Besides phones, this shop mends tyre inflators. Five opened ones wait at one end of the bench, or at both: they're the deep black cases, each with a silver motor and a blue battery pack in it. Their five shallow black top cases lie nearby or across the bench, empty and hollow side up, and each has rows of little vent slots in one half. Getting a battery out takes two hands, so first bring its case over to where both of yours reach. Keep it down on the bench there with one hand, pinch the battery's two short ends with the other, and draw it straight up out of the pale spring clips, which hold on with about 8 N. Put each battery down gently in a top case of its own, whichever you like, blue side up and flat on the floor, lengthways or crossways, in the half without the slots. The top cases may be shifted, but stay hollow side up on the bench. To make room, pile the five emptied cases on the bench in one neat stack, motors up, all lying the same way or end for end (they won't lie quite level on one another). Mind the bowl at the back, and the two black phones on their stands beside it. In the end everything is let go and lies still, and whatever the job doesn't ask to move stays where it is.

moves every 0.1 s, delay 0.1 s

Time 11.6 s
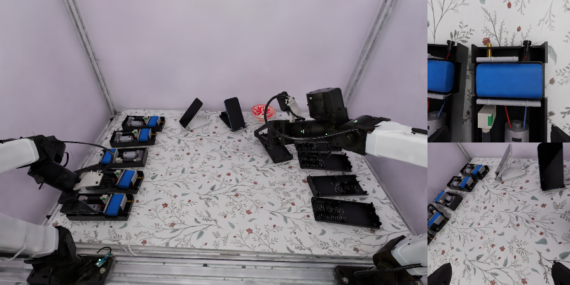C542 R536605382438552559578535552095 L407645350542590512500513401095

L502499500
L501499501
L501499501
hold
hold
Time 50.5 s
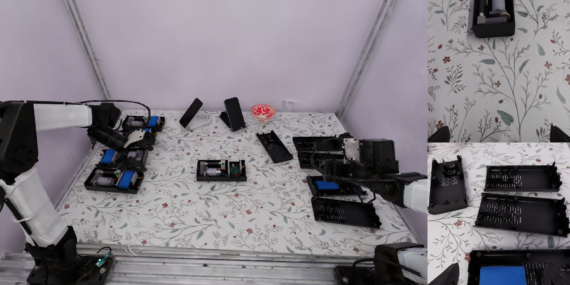C542 R594634374498563578600499504081 L438637383567574505497509400094

L465502484498503506500
L464502483498504506500
L465502482498505506500
L459501483498505507500
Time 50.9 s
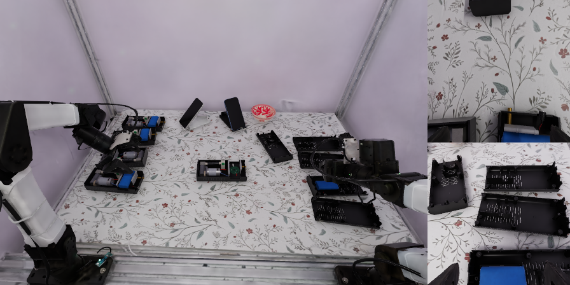C542 R594634374498563578600499504081 L427638381563577505497510401094

L465499486498504506500
L471502487499505505500
L478504489499505504500
L479507490499505504500
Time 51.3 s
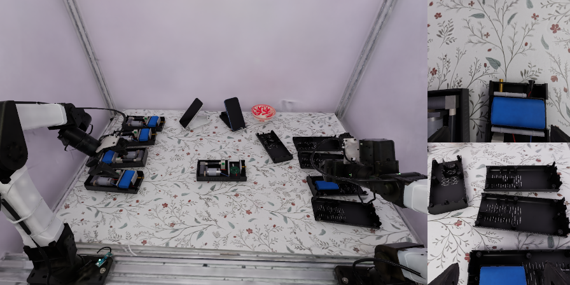C542 R594634374498563578600499503081 L416639379560580506496510401094

L479508491498504504500
L482509490497504503500
L488509490496503502500
L493511490495503501500
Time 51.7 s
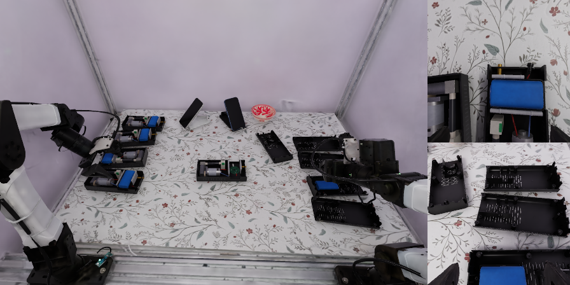C542 R594634374498563578600499503081 L411639379558581508495513401094

L496513490494503501500
L497516490494503500500
L497518490494502500500
L497519491494502500500
